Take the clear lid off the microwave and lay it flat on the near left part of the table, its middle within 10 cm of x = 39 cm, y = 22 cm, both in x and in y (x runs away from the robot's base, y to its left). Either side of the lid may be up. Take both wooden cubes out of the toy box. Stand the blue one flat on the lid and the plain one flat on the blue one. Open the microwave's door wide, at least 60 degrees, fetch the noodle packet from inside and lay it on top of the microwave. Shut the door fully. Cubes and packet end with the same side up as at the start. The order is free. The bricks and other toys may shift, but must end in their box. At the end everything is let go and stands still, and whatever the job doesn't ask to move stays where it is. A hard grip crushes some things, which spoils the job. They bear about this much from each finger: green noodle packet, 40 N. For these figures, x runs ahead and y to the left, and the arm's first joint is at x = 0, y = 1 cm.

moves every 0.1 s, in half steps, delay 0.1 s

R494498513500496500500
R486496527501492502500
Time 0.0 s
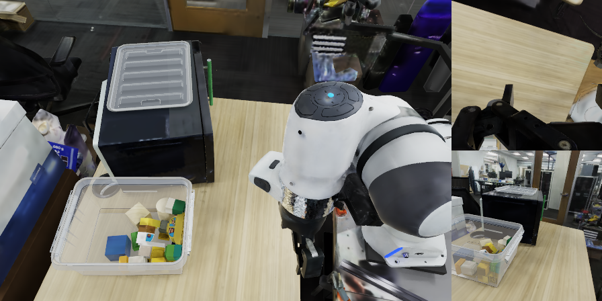C553 R534648296505599486516486402088e645555330

R466488570503476505495
R447480612505464505495
R425470652506452508491
R413464675506444508495
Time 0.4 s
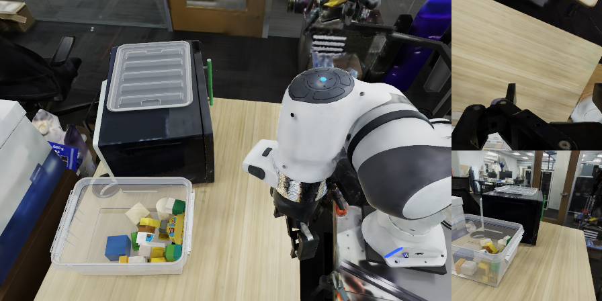C553 R530647306503599488527488404082e644554331

R406462686507438506491
R405462690509436505495
R405462690510434503490
R405464690510434503495
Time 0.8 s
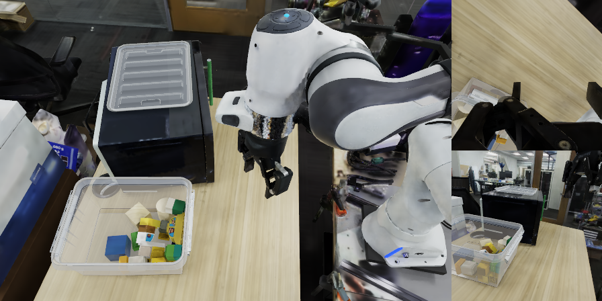C553 R517641333498600492555494416072e636552333

R405464688510434503490
R405466688512434503495
R410472679512436503491
R412476669512438503500
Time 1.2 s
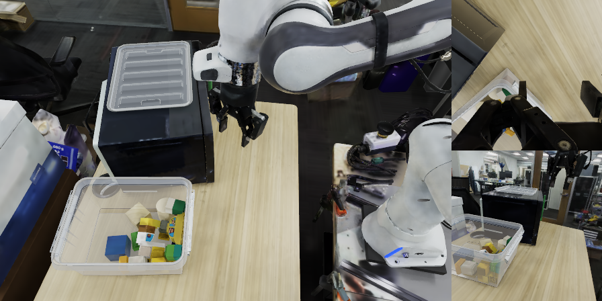C553 R505636361495600495579501438062e623550336

R419482652510442503491
R423486639510446503500
R428490619508452502494
R434492606505456504500
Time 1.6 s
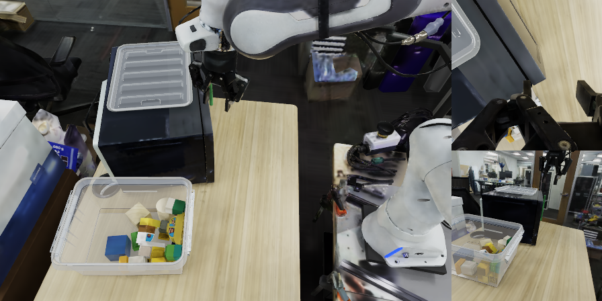C553 R495634383493600498593506463053e610551338

R430496613503460503495
R426498625503460505500
R424504635505462505495
R423510637505462504500
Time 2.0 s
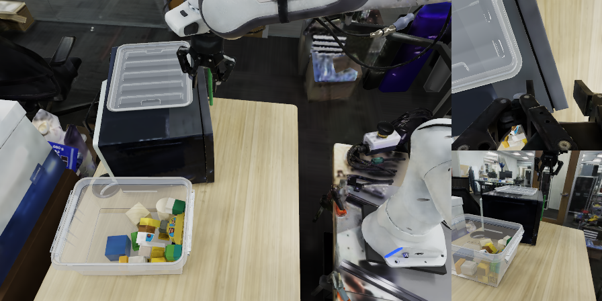C553 R486634402489599499598511484047e595554341

R429514624506464502500
R433516610504466501500
R442514590502470501500
R450512576502474501500
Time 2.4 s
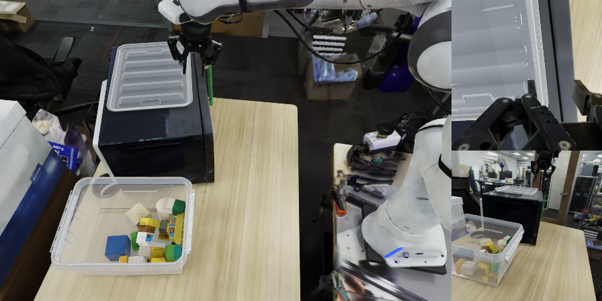C553 R478637417487599500599513499044e583559345

R462506556500480500500
R470502542500484500500
R477498523498488499500
R484494512498492501500
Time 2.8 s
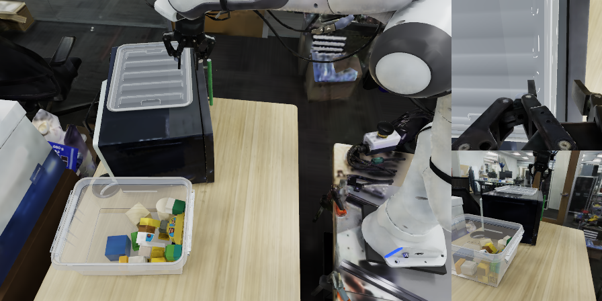C553 R474639425487599501599513508044e575564348

R488492505496494501500
R491492502496494501500
R491492502
R493494502
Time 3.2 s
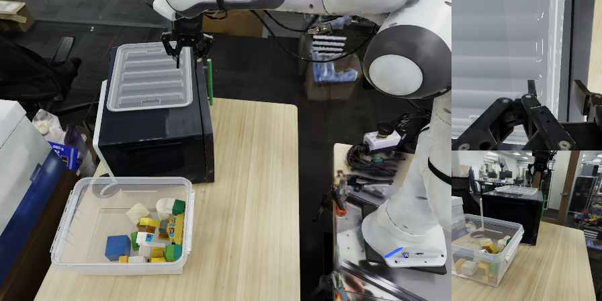C553 R473639426487599500599513510044e574565349

R493496502
R495498503
hold
hold
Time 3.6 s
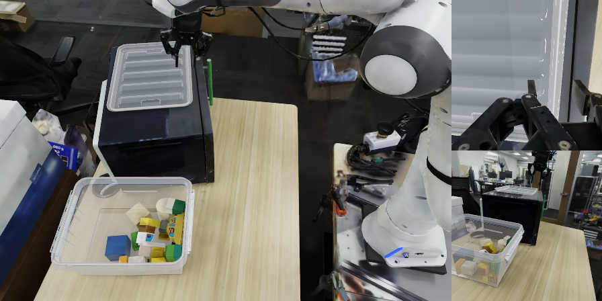C553 R472638426486599499598514511044e574566350

hold
hold
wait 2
R506514500502502492500
R512528501502500484500
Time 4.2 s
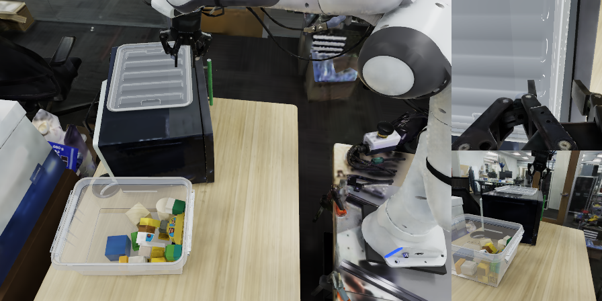C553 R472639426487599498598513511044e573566350

R512538503504500476500
R511542507507500473500
R506546510508502479500
R503546511508504486500
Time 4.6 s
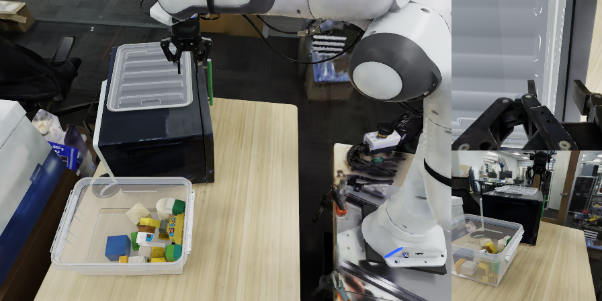C553 R474644425495600497599505513044e570568351

R504538509506504491500
R504530509506506493500
R502516509507506496500
R502506509507506498500
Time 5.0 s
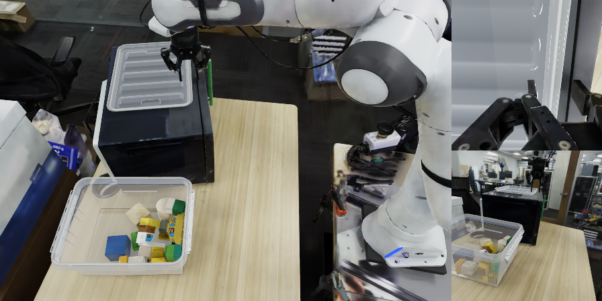C553 R474650425500600497599500513044e567571351

R502502509506504500460
R502500509508504500460
R502502509506504500460
R504502507507504498469
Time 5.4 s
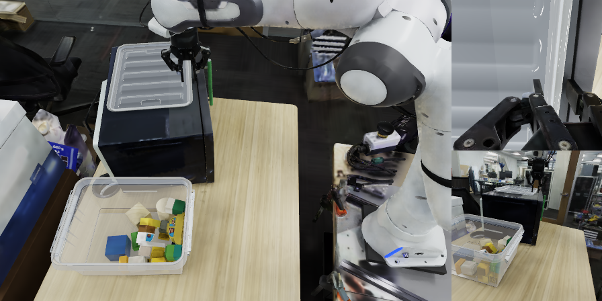C553 R474650426500600498599501513028e567571352

R505504505505504497478
R504504501504504499486
R502504499502502499490
R502504499502502501490
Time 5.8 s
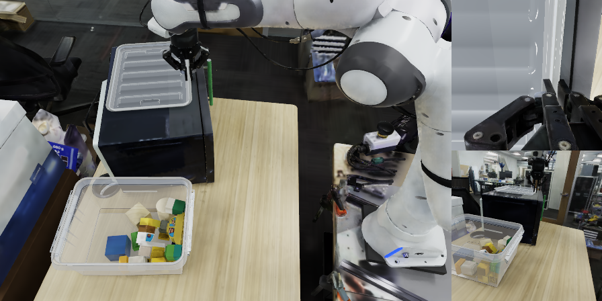C553 R474650427500600500599500512010e567571351

R503504497500500500490
R505504497
R505504497
R505504497
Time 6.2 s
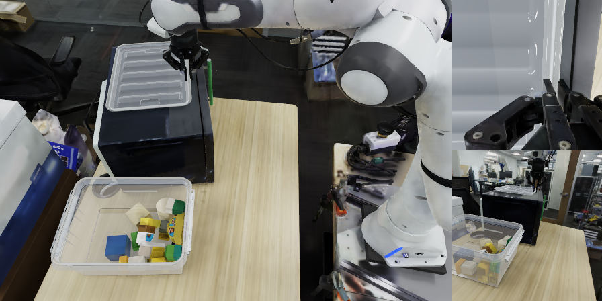C553 R474650427500600500599500511010e567571351

R505504497
R505504497
R505504497
R505504497
R505504497
R505504497
R505504497
R505504497
R505504497
R505482495
R505458495
R515428477
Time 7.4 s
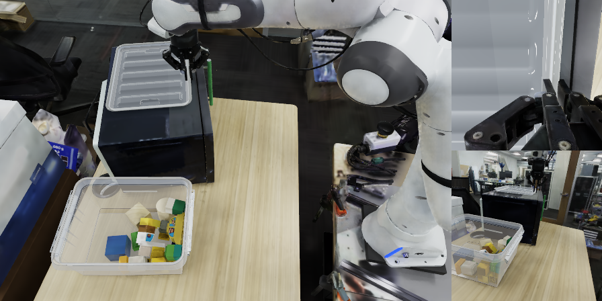C553 R474650427500600501599500511010e568570351

R526400459
R547404418498504499491
R568420382498506501491
R593448341496508501491
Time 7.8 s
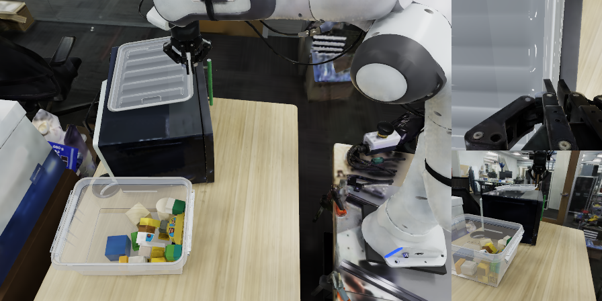C553 R477641422501600502600498510010e573566348

R610468317495508503491
R622480305495508505491
R629484301494508507491
R630486303494508509491
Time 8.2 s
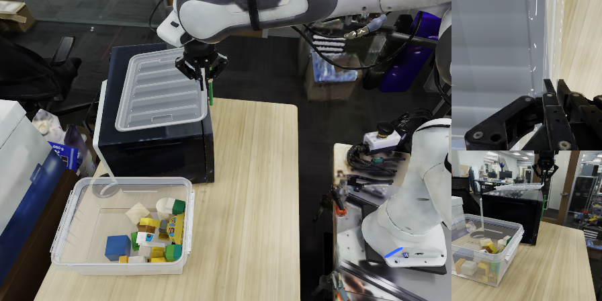C553 R492638394505600502600495504010e595554340

R631484308495508509491
R630484314497510510491
R627484317497510510491
R626486321497510510491
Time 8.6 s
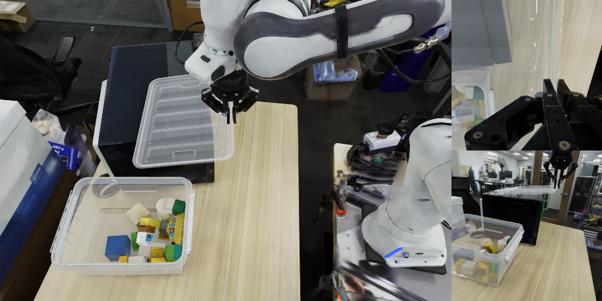C553 R507638368504600502600496501010e618550336

R622486326497510510491
R622486328498512508491
R622486328496512507491
R616498324495512505491
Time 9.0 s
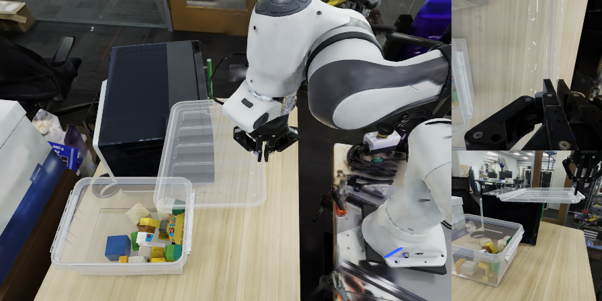C553 R526638338502600504600498495010e643554334

R612510325493512504491
R596536338493512502491
R580556350491510502491
R555586368491508502491
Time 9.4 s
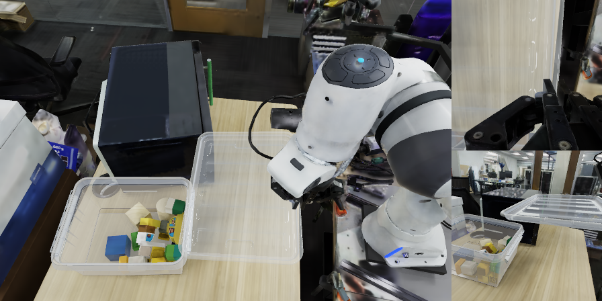C553 R540643315501600504600499491010e655559335

R535608381491506502491
R515630398492504500491
R503642407492502498491
R491650421493502496491
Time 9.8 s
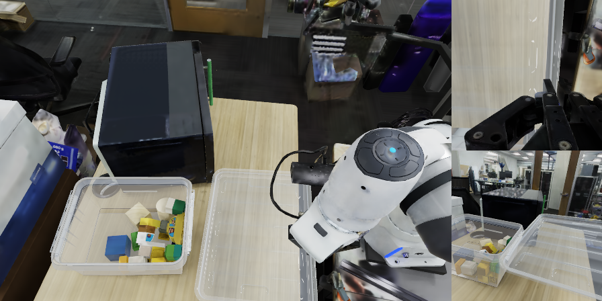C553 R546661299498600504599502489010e654559335

R485654425493502494491
R483646439493504494491
R483640448492504492491
R484622458492504492491
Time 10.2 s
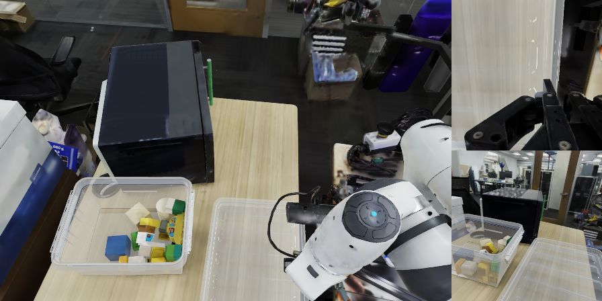C553 R546685292497600503599503490010e637553330

R484610469494504492491
R484592475495504495491
R480580482495504496491
R479570486497504497491
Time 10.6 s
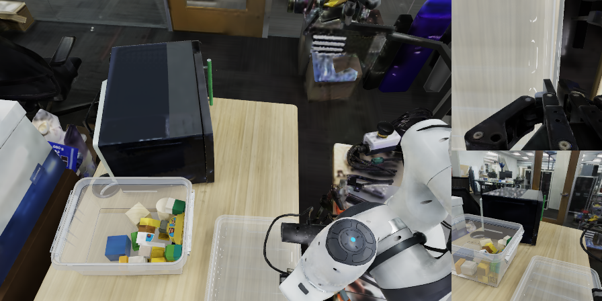C553 R547703289499600502599501490010e615551323

R478566488
R478554488
R477544487497504497491
R477528487497504497491
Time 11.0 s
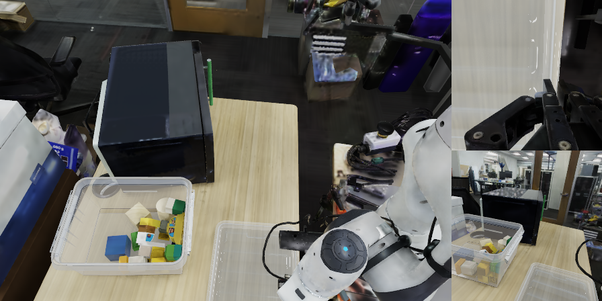C553 R547711289499600501599501490010e604552320

R476518489499504496491
R478510490
R477506492
R479506494
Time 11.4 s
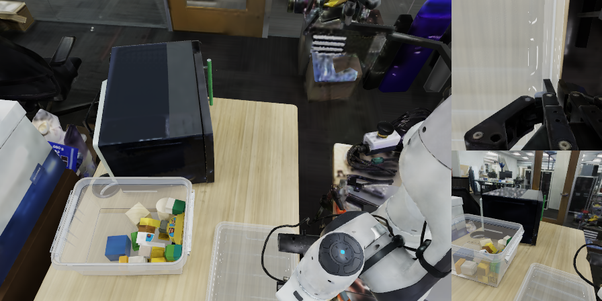C553 R547713288499600501599501490010e599553320

R481506495
R482506497
R490504499
R495502503
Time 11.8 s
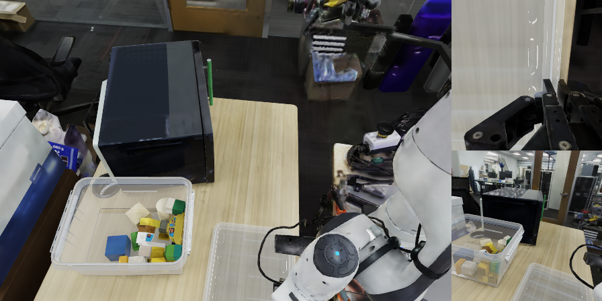C553 R545713287499600500599501488010e598553319

R501502504
R503500505
R503500505
R503500505
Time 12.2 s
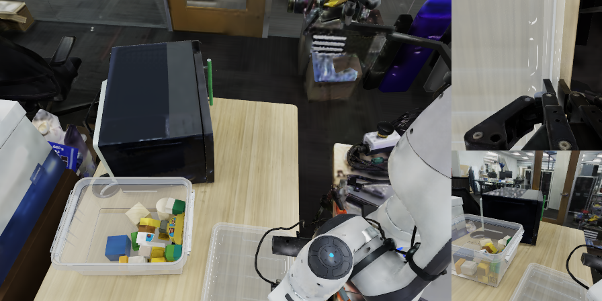C553 R544714287500600501599500488010e596554319

R503500505
R503500505
R503498503
R503498503
R503498503
R504498501
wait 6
R502500501499500502526
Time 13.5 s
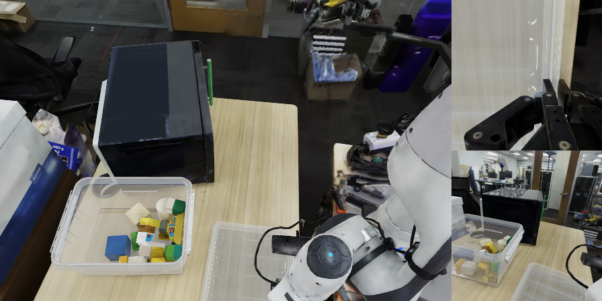C553 R544714288501600501599499488010e596554319

R500500500499500502526
R496476499499500502524
R490452499498500501516
R467406506497500503509
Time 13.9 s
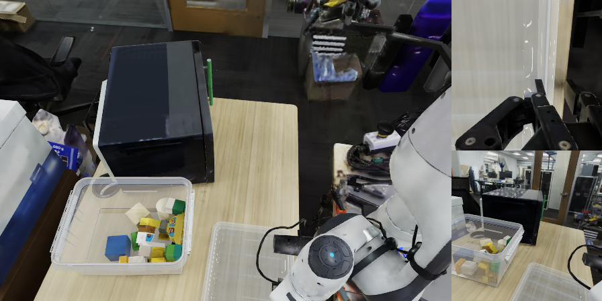C553 R546713288503600501599498488032e598553320

R445368512498498506500
R398352530498494508508
R360350549497492510506
R330362568498492508510
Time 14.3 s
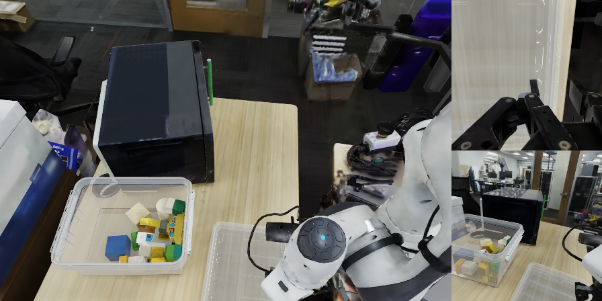C553 R539699291504600501599497490042e611551323

R312376581498492506506
R302386589499492504512
R297394590501490502507
R289406583502490501513
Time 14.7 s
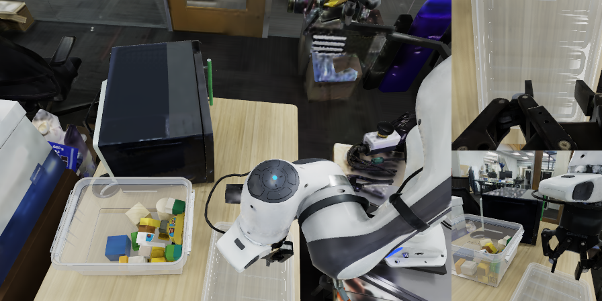C553 R516678303501600499600499494053e613550326

R279418579502488501506
R269440565502488499511
R259460556502490499506
R249488539502490499512
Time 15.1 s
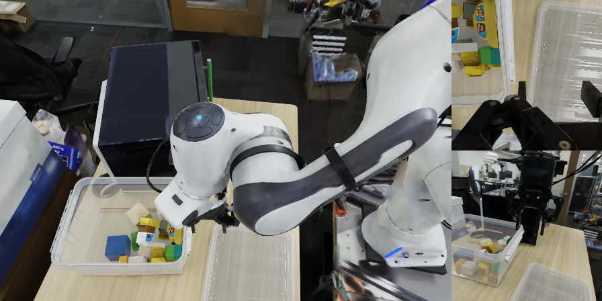C553 R489663315500600499600500500065e599553328

R244510525502490499507
R247536516502490499511
R251552509502490501506
R276580507502492501508
